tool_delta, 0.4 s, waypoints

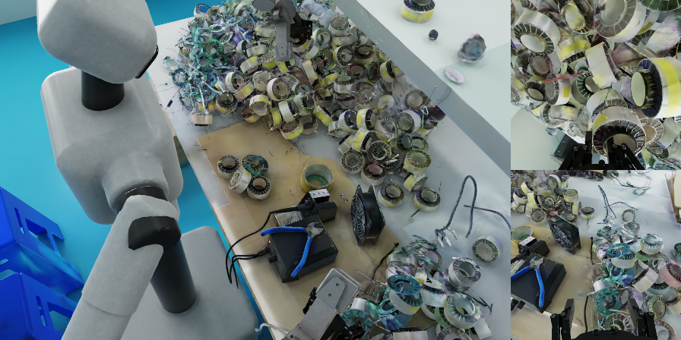R 155 761 254, 56 58 59, 72 0 -69, 70. L 156 813 1119, 46 81 35, -88 40 25, 17. Camera 1018, 0 80 60, 100 0 0

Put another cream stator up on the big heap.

L499500502501500499483
